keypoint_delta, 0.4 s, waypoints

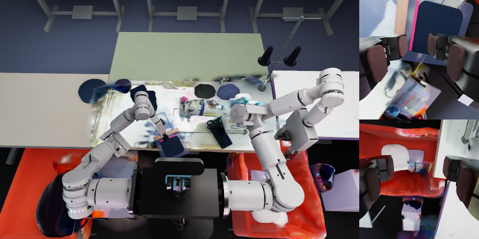R 516 1062 376, 1 100 -3, 0 3 100, 101. L -116 1311 550, 17 98 -5, 54 -13 -83, 49. Camera 1393, -1 89 46, 100 1 0

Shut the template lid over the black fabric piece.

R500500500500500500500500500 L397506539584453514570491473
